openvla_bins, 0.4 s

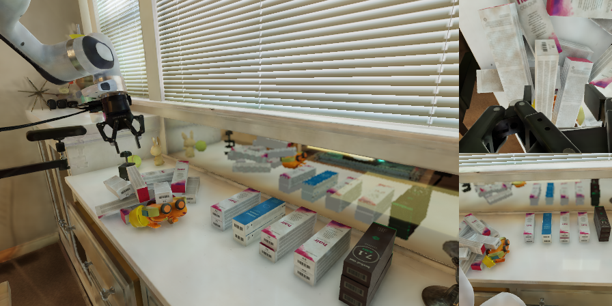R -321 -14 807, 24 97 10, 86 -26 44, 59. Camera 388, -2 -96 -28

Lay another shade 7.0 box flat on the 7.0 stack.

128 128 127 128 128 128 175
